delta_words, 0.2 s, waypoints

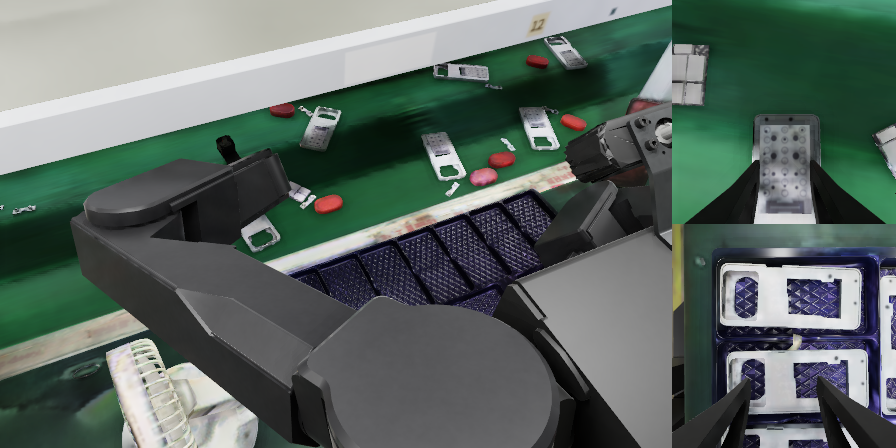R 132 696 230, -40 90 -17, -40 -1 92, 51. L -177 702 635, -30 84 45, 84 1 55, 37. Camera 747, 0 77 64, 100 0 0

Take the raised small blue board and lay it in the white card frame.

R right 7 down 20 tipright 1 open 2 L left 4 down 3 away 5 tipaway 0 close 9
